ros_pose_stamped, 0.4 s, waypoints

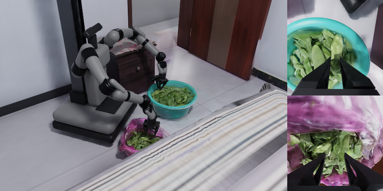R 437 -148 137, 0 -14 -99, 100 8 -1, 53. L 358 312 209, -11 -13 -98, -76 65 0, 25. Camera 827 -1398 1346, -27 78 -56, 94 33 0
right_pose: {position: {x: 0.4366, y: -0.1479, z: 0.1371}, orientation: {x: 0.675, y: 0.734, z: -0.052, w: 0.050}}
right_gripper: {position: 0.0529}
left_pose: {position: {x: 0.3581, y: 0.3121, z: 0.2089}, orientation: {x: 0.418, y: -0.904, z: 0.036, w: 0.080}}
left_gripper: {position: 0.0249}

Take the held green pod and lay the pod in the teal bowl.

right_pose: {position: {x: 0.4308, y: -0.1509, z: 0.1485}, orientation: {x: 0.470, y: 0.882, z: -0.041, w: 0.005}}
right_gripper: {position: 0.0531}
left_pose: {position: {x: 0.3593, y: 0.3087, z: 0.1967}, orientation: {x: 0.415, y: -0.906, z: 0.040, w: 0.079}}
left_gripper: {position: 0.0239}
